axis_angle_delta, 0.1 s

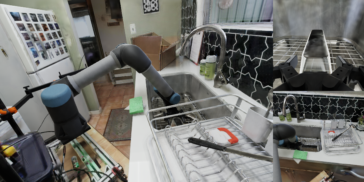R 534 -276 -178, -64 -73 -24, -75 66 0, 85. Camera -88 -652 435, 58 69 -44, 71 -69 -14

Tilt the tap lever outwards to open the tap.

position: 0.3 0.3 4.3; rotation: 0.45 -0.60 0.66 0.3; gripper: 8.5
